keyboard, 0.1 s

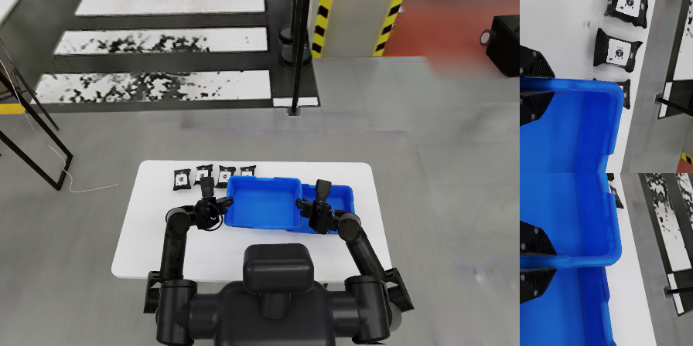R 169 1162 610, -17 74 65, 97 25 -4, 14. L -140 1163 621, 22 74 63, 97 -25 -3, 14. Camera 1334, 0 84 55, 100 0 0

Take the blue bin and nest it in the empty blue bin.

R> r1 x14 L> a1 e1 z39
